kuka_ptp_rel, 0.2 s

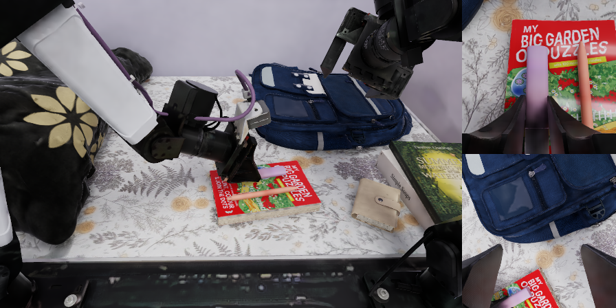R joints 20 63 50 -25 24 38, 324 -239 204, 82 -14 -55, -34 -90 -29, 87. L joints -47 108 42 36 29 13, 248 -61 39, 17 -88 -44, -98 -19 1, 23. Camera -168 2 437, 76 -2 -65, -2 -100 1

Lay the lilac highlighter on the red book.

L: GRIP(17.2)
